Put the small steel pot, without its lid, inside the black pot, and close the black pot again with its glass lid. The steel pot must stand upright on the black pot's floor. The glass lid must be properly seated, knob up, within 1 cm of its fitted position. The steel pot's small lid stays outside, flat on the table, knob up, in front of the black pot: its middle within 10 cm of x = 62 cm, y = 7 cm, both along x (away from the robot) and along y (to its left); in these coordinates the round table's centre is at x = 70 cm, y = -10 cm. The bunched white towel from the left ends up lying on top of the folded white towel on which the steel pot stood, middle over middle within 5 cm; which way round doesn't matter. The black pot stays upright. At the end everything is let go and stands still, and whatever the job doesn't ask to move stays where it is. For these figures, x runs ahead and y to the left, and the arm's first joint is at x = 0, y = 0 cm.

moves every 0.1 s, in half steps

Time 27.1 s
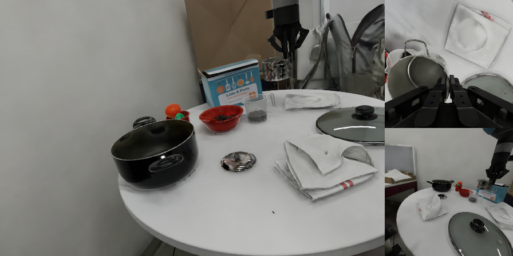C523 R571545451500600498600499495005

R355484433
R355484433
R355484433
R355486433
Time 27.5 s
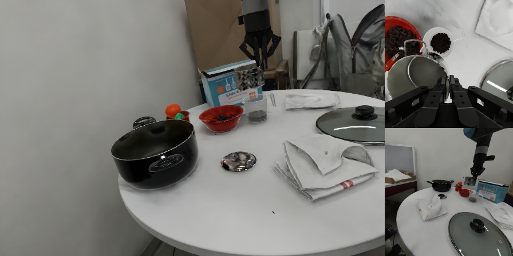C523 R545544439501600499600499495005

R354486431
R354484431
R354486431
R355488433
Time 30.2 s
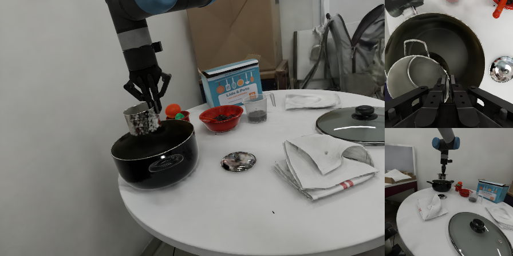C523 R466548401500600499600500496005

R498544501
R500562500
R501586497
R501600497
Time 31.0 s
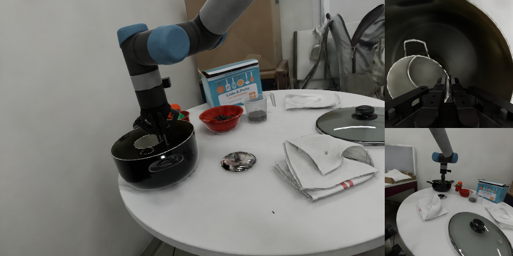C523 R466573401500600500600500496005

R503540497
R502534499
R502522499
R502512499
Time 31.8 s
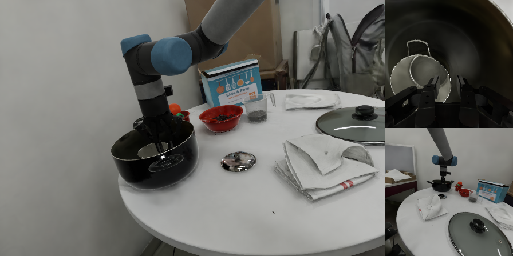C523 R466579401500600500600500496028

hold
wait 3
R500484500
R500468500
R500432500
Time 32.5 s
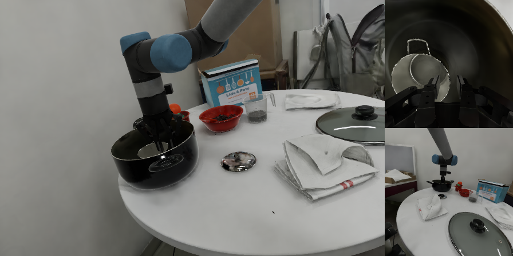C523 R466576400500600499600500496028

R499402503
R514380504
R527378506
R561400507
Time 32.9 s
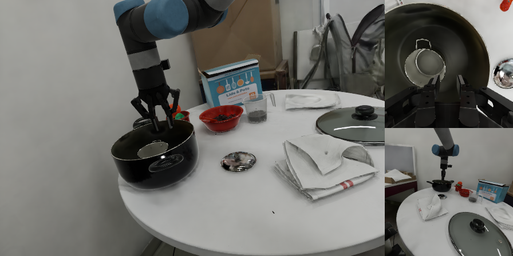C523 R470558400500600499600499496028

R583424508
R625458507502500499540
R644476508503500501540
R664490510503500501540
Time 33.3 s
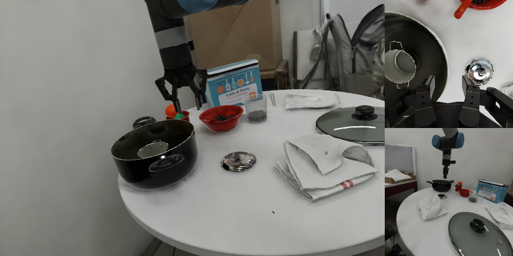C523 R492552401501600499600499496050

R666492512501500502540
R668494511500500500529
R668494509500500500516
R668496509
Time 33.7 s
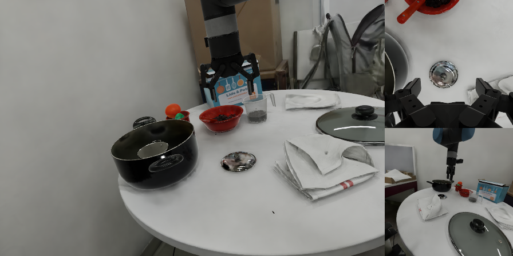C523 R522552402500600499600500496085

R668496509
R668496511
R668494509
R670496508
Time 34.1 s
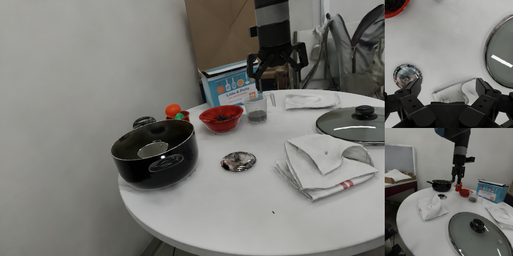C523 R552552403500600499600500496085

R670496508
R670500510
R670502508
R659514508
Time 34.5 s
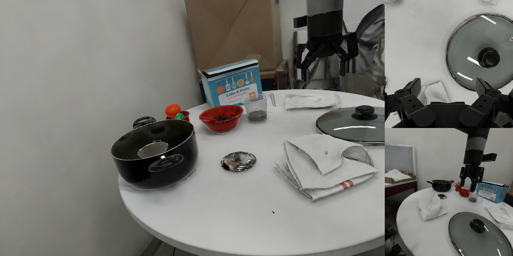C523 R583553405500600499600500496085

R648524507
R618536507
R596540504
R562536502
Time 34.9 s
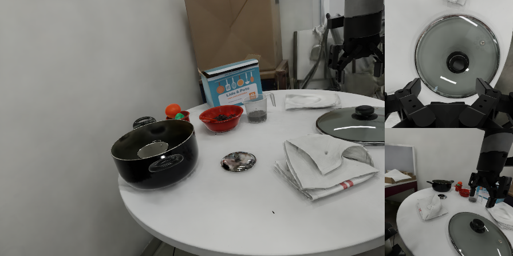C523 R603560406500600499600500496085

R547526501
R523514501
R513506500
hold
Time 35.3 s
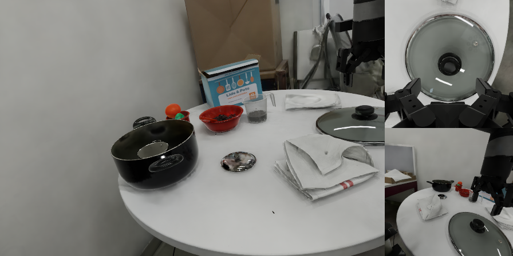C523 R607562406500600500600500496085

hold
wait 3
R501514502500500500485
R501528502500500500485
R502556506500500500487
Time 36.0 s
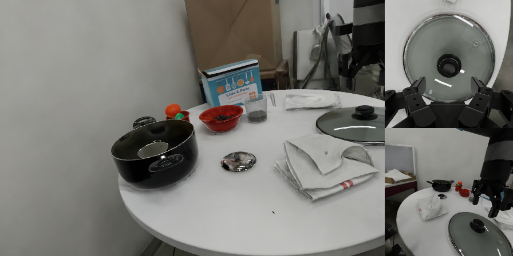C523 R607566406500600500600500496070

R504574505
R504578505
R503568501
R500548500
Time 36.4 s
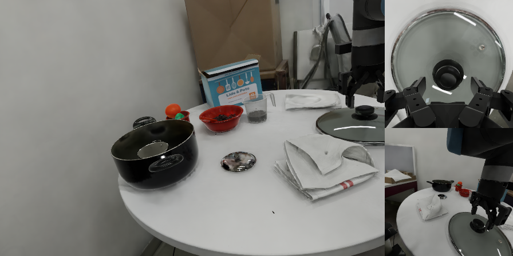C523 R608578407500600500600500496070

R500536500
R500516500
R500508500
hold
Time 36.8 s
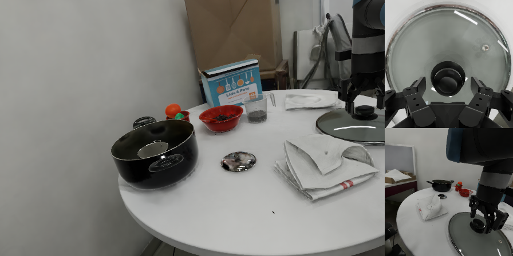C523 R608582407500600499600500496070

R500498500
R500498500500500500460
R500498500500500500460
R501498502502500499460
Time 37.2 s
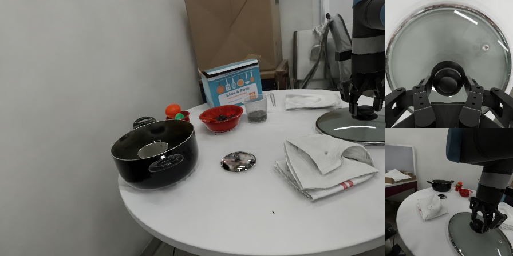C523 R608582407500600499600500496047

R501498502502500499460
R500498500500500500460
R500498500500500500460
R500498500500500500460
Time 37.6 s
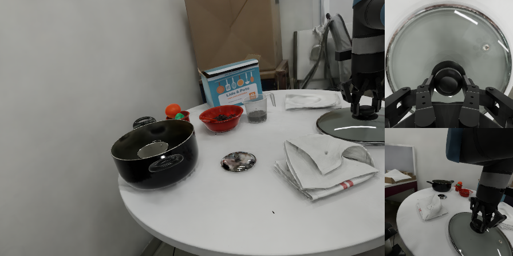C523 R608582407500600499600500496042

R499484503
R499468503
R499434503
R499408504
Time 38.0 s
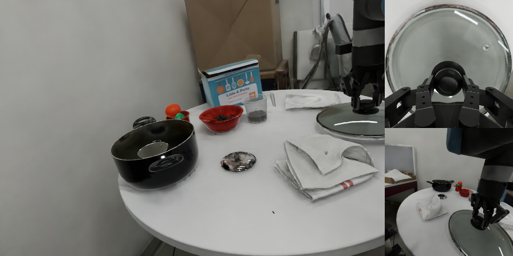C523 R608575406500600499600500496042

R493378504
R487366504
R461378503
R440400503
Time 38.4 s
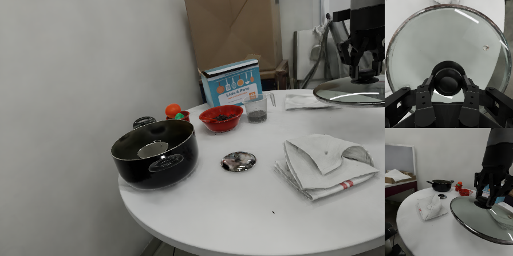C523 R604554406500600499600500496042

R399436502
R375456500
R347476497
R339484497
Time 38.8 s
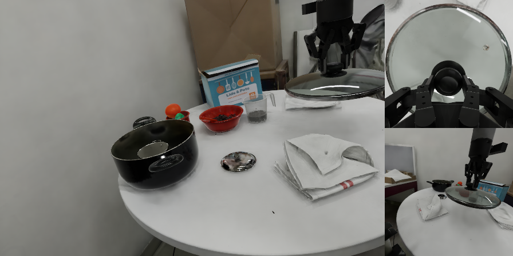C523 R582546406500600499600500496042

R332490497
R332490495
R332490495
R331492494
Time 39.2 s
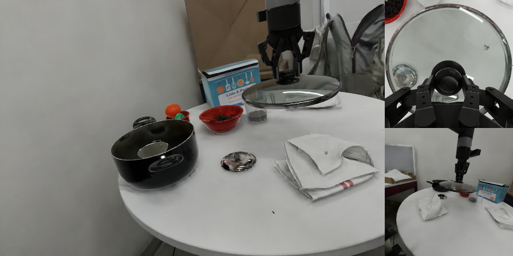C523 R552544405500600500600500496042

R332492495
R331494494
R332492495
R331494494
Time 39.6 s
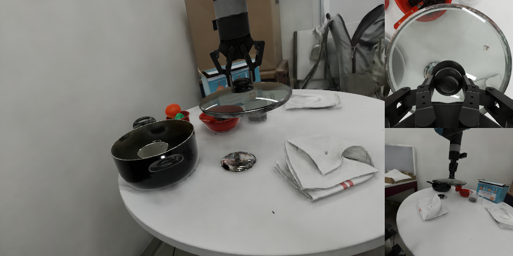C523 R522543404500600500600500496042

R331492494
R330494492
R330498492
R330502492
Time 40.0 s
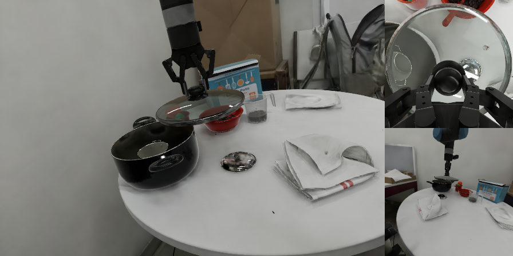C523 R492542403500600500600500496042

R341510492
R349514492
R377520493
R394520493
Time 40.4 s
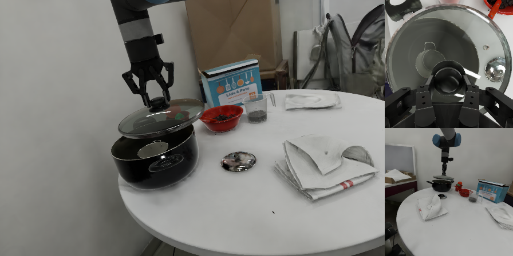C523 R467544402500600500600500496042

R430518494
R447512494
R475508496
R484504497
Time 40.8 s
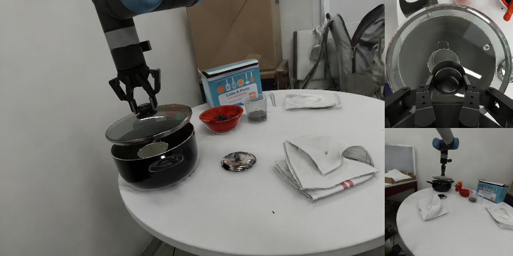C523 R459546402500600500600500496042

R494502496
R494502496
R496502495
R496502495
R497502497
hold
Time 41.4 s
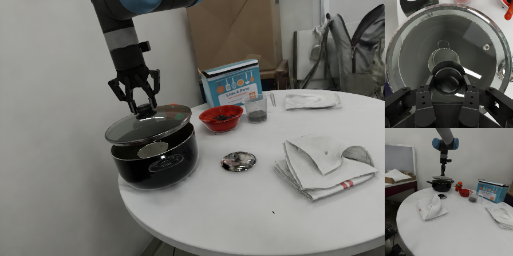C523 R458546401501600500600499496042

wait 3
R497512499
R497526497
R497538497
R499542498
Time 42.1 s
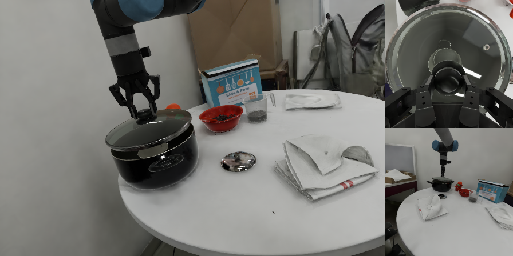C523 R458550401500600500600500496042

R501540497
R501536497
R501522497
R502512499
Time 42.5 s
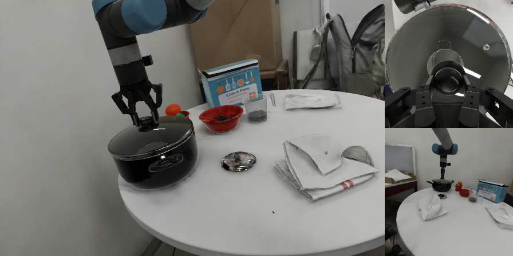C523 R457555401500600500600500496042

R503506497500500500533
R503506497500500500533
R502502499500500500533
R501496502500500500524
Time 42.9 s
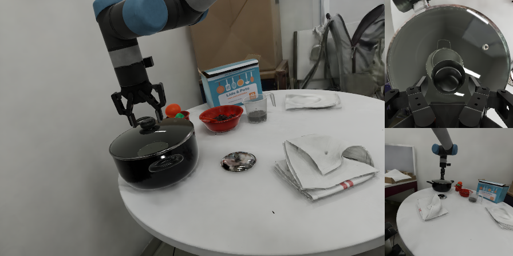C523 R458556401500600500600500496064

R500498500500500500511
hold
hold
hold
R500484500500500500510
